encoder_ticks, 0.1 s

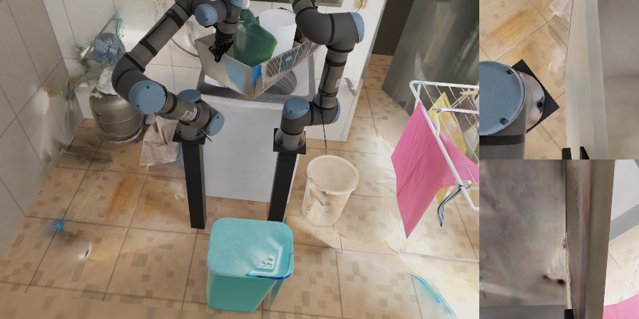R joints -74 -90 -79 -114 82 -37, 455 -294 1224, -16 -19 -97, 80 -59 -2, 9. L joints -130 -45 -107 -121 106 -93, 63 120 1230, 16 23 -96, 80 -60 -2, 9. Camera -1357 -90 2103, 69 4 -73, 10 -99 4
1209,1025,1149,756,2981,1631,9,568,1541,833,675,3254,985,9

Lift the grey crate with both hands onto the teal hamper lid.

1236,1022,1151,758,2977,1617,0,495,1522,846,645,3244,868,0
